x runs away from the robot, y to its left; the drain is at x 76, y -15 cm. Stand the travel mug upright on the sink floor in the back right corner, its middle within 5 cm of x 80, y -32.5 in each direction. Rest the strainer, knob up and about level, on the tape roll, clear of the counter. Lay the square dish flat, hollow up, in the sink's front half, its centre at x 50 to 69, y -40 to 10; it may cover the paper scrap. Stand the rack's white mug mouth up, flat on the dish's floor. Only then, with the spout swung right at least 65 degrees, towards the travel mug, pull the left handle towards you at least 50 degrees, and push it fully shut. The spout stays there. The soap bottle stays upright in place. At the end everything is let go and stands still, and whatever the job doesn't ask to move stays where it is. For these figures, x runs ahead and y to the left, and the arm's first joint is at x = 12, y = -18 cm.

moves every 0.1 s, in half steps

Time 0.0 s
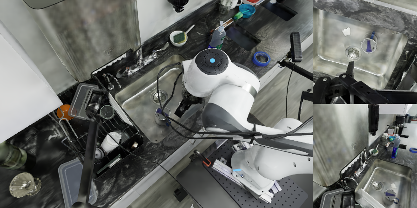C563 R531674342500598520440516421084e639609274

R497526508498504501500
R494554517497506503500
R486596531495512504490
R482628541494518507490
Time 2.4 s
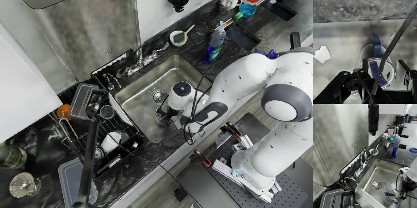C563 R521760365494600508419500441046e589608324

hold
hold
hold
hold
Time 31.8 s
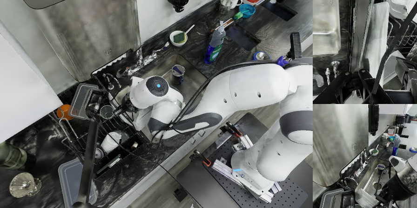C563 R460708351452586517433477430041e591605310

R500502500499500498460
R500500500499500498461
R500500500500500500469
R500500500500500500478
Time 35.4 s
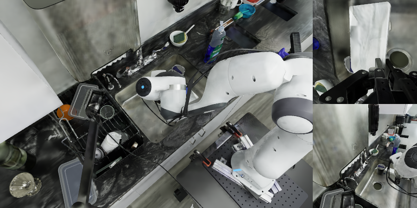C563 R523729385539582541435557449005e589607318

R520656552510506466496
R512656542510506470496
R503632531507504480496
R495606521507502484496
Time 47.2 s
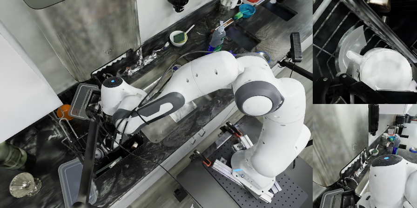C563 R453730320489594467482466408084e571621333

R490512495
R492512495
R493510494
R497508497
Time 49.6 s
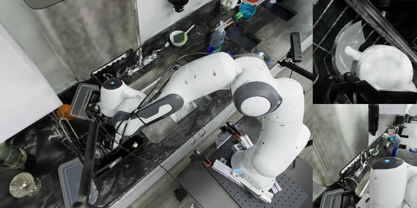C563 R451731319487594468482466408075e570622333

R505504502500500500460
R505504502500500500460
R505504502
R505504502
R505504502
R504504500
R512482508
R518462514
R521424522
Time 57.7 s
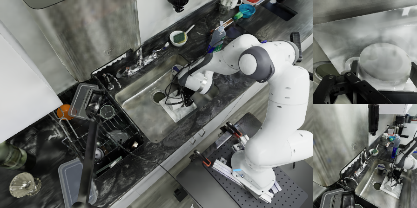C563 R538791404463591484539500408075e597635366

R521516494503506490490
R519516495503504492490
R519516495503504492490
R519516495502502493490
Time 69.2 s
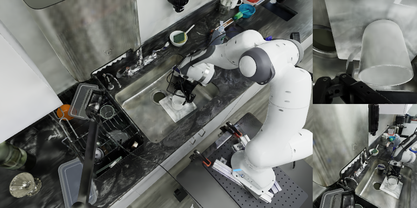C563 R534778401458585468562501422084e595629360

R484352493513500489500
R462368496525496477487
R445386496537494468487
R430406502549494466480
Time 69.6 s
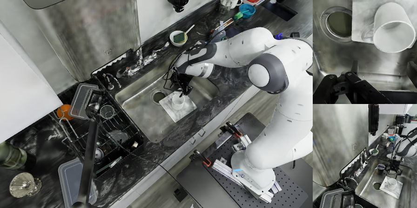C563 R527759404468593480566506425072e593617346

R420418505555494466488
R413414508559496479479
R408408512561498491487
R409402510556502512480
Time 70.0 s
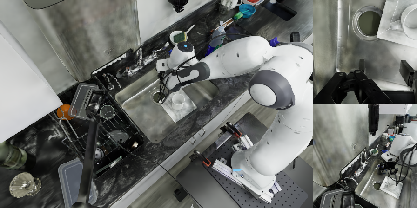C563 R511744406478597510570523433052e588612333

R412400506553502526487
R416400500548502539485
R422404498545502545492
R423406496542502546485
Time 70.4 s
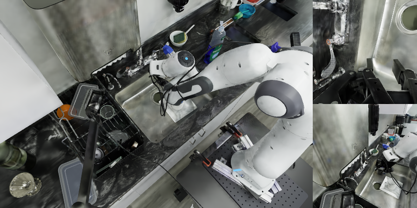C563 R494727408459584535563554444032e588609326

R421408494542500546492
R422410498536500544488
R423414506533500541495
R440434521521502526495
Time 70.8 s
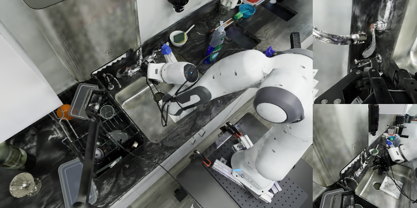C563 R482712406442565549550576458019e586609323

R455454535510504515500
R471478537503506507500
R483492533501506504500
R490508523
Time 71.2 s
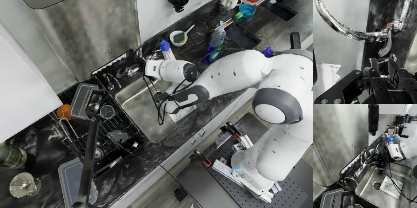C563 R478705409438558552544581462019e584610323

R491516516
R492518514
R494518513
R494514513
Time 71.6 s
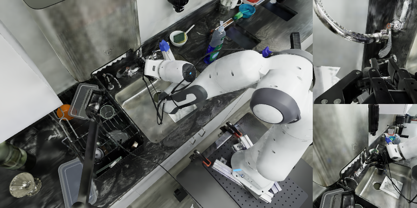C563 R477706410439559553544581461019e583610324

R495510510
R496504506
hold
hold
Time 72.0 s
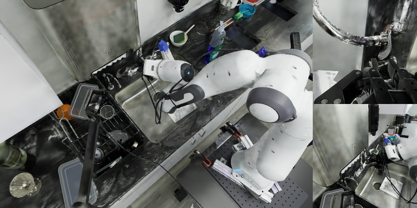C563 R476707411439559553544581461019e582611325

R503496497
R503498497
R503498497
R503498497
R503498497
R504498499
R504498499
R504498499
R504498499
R504498499
R504498499
R503500497
R503502497
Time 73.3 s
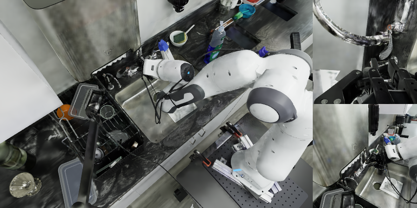C563 R476707411439559553544581461019e582611324

R505502496
R503502497
R503502497
hold
hold
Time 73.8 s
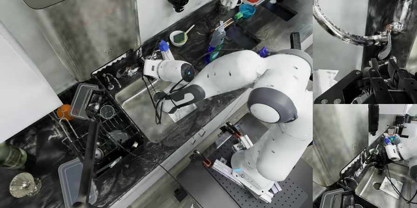C563 R477707411439559553544581461019e582611324

hold
R488514513
R475528525
R467542541
R460552558499498498500
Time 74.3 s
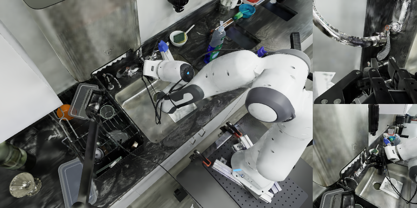C563 R476709412440560553545580461019e581612326

R484544564500500500500
R511532562499504503500
R545518555498510505500
R570508552498514505500
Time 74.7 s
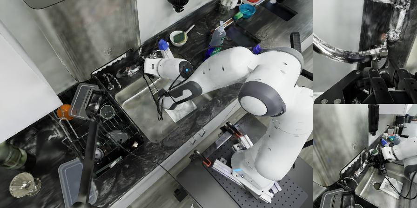C563 R479714418441561553546579460019e580614330

R589502564500518506500
R600500570500520504500
R597496578500522504500
R590494581500522504500
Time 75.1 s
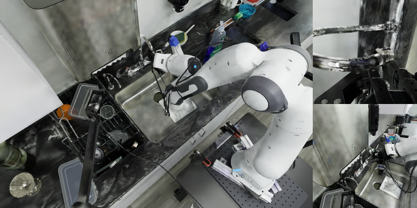C563 R492715428447561559542579456019e583614332

R575494589500520506500
R564496593500518506500
R548498601500518506500
R536502610500516504500
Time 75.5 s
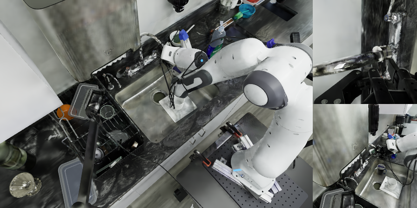C563 R503713440451560563538580453019e586614335

R518506607500514504500
R508508602500512504500
R499510580500508504500
R494510556500506504500
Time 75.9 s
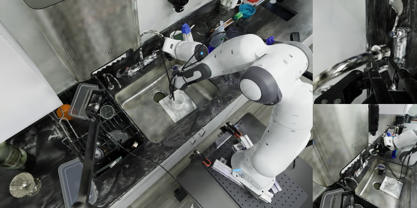C563 R506713450454560566536580452019e585616339

R491510538
R492510529
R492510524
R494510524
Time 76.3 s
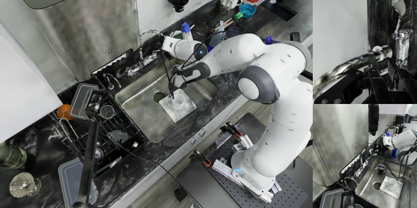C563 R506713452454560566535580451019e585617340

R495510521
R498508516
R497506510
R497502503
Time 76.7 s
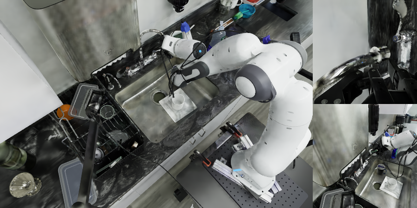C563 R505714455455560566534580451019e584618342

hold
R499498496
R498496494
R498496494
R488514479499494498506
R475530464499490498506
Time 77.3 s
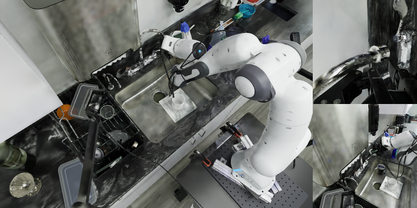C563 R505715454454560566534580451023e583619343

R454562436497482497515
R439588414494476496511
R423600397494472496520
R414600390494472496512
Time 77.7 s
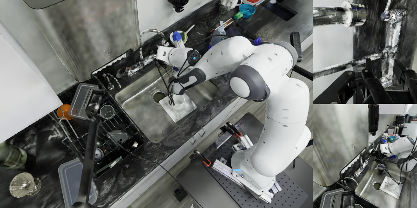C563 R495727443449564558543577453040e580622345

R400582391495474498521
R385562392497474497513
R371536400497476499517
R363518407499478498512
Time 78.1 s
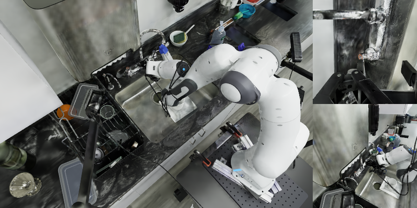C563 R478737427443567548551574456062e573627344

R363508418499480498512
R364506426499484496506
R382502460499490498506
R398502491499494498500
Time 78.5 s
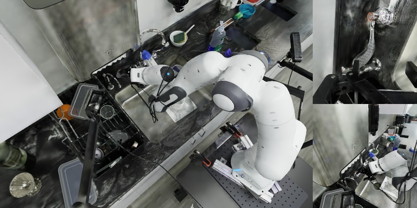C563 R459737415440568542555573460072e565631341

R422510520
R437518537
R450534537500502500494
R456544530500500500494
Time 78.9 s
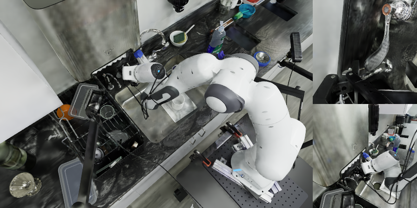C563 R450739419440569542556573461069e561636342

R458550525501500502492
R459550522
R469536514
R478524509
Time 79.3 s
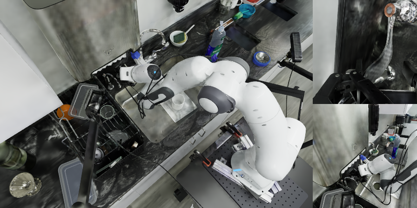C563 R446745423440568542556573461063e558643345

R486514501
R490508497
R493504494
R495504493
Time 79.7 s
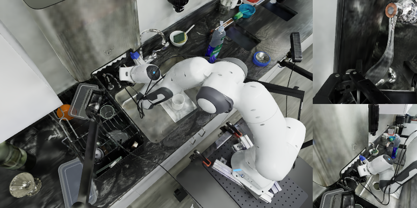C563 R445746423440568542556574461063e557645345

R495502493
R496502495
R499502496
hold
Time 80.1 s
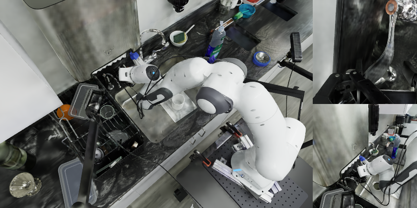C563 R445746423440568542556573461063e557645345

hold
hold
hold
R515502488508490493493
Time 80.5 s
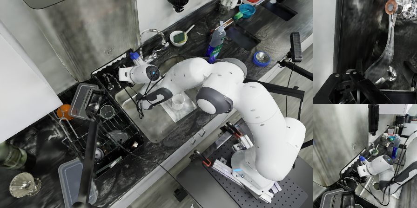C563 R444746423440568542556573461062e557645345

R528504478516480485493
R544508470522474479491
R561514459525468475500
R575516456526468473495
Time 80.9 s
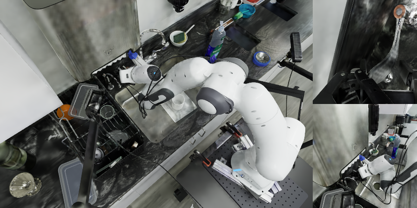C563 R446744423439567543563573474052e557644344

R587520453525468471500
R592520460523468470500
R596520465523468470500
R597520473523470470500
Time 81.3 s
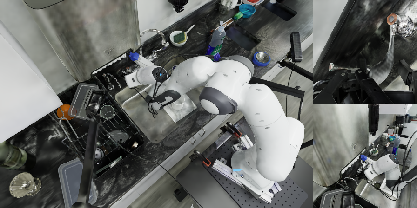C563 R453744421441568543573568494051e559639342

R599520479523472470500
R596520486521474470500
R591520492519474471500
R573520489511482479500
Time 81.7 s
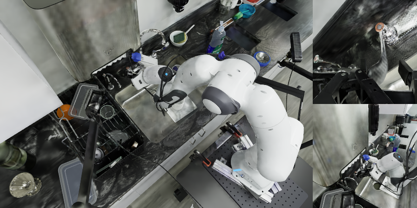C563 R463745422444569545581557514051e561636341

R558518484505488485500
R543518479501494491500
R536516477499496492500
R532514477498496494500
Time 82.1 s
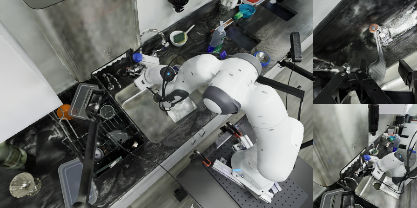C563 R466746423445570545582554518051e561635341

R530512478498498494500
R528506483
R516494492
R506486500
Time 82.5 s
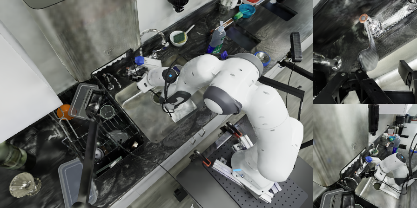C563 R470749420447573543584551518051e562634340

R499484503
R493488505
R493492503
R493498503
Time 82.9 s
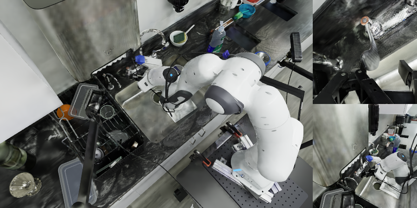C563 R470747420446572544584551518051e563633340

R492500501
R494502500
R494502500
R494504502
